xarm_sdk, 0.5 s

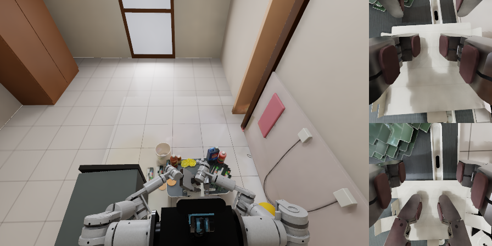R 433 -182 31, -1 -14 -99, -100 6 0, 101. L 437 -115 19, -3 -58 -81, -100 7 -1, 46. Camera -86 66 1549, 65 -3 -76, -3 -100 2
right.set_servo_cartesian([432.6, -182.0, 30.7, -179.9, -8.0, -93.5])
right.set_gripper_position(850)
left.set_servo_cartesian([437.3, -114.5, 19.5, -179.2, -35.9, -94.6])
left.set_gripper_position(379)

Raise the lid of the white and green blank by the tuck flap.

right.set_servo_cartesian([430.3, -178.8, 24.6, -180.0, -8.0, -93.1])
left.set_servo_cartesian([437.3, -114.6, 19.6, -179.2, -35.9, -94.6])
left.set_gripper_position(380)
